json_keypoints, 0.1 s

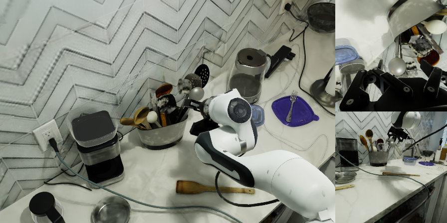R 704 -118 251, 68 -14 -72, 55 75 36, 86. Camera 29 422 1229, 56 -33 -76, -51 -86 0
{"arm": {"points": [622.4, -100.9, 338.0, 674.5, -158.1, 232.0, 732.7, -78.1, 270.7]}}

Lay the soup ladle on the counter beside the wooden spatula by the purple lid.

{"arm": {"points": [633.6, -103.3, 343.1, 687.9, -160.1, 237.9, 746.3, -81.7, 279.4]}}
